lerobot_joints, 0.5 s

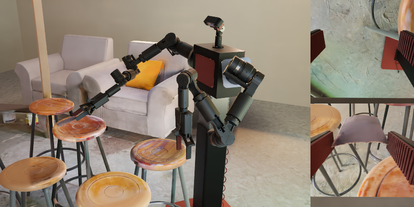R joints -43 65 56 -82 5 51 61, 785 -114 887, 88 22 -42, 20 -98 -8, 67. L joints 51 71 -96 -112 -49 143 -51, 366 481 873, -3 2 -100, 3 -100 -2, 86. Camera 944 1676 1605, -32 -88 -34, -94 34 0
{"right_j1.pos": -43.0, "right_j2.pos": 64.8, "right_j3.pos": 55.6, "right_j4.pos": -82.3, "right_j5.pos": 5.2, "right_j6.pos": 51.2, "right_j7.pos": 61.1, "right_grip.pos": 79, "left_j1.pos": 51.3, "left_j2.pos": 70.7, "left_j3.pos": -96.1, "left_j4.pos": -112.3, "left_j5.pos": -48.6, "left_j6.pos": 143.4, "left_j7.pos": -50.5, "left_grip.pos": 100}

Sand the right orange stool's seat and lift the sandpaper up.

{"right_j1.pos": -51.9, "right_j2.pos": 72.7, "right_j3.pos": 83.4, "right_j4.pos": -84.2, "right_j5.pos": 13.2, "right_j6.pos": 48.7, "right_j7.pos": 35.3, "right_grip.pos": 31, "left_j1.pos": 51.3, "left_j2.pos": 70.7, "left_j3.pos": -96.1, "left_j4.pos": -112.3, "left_j5.pos": -48.6, "left_j6.pos": 143.4, "left_j7.pos": -50.5, "left_grip.pos": 100}
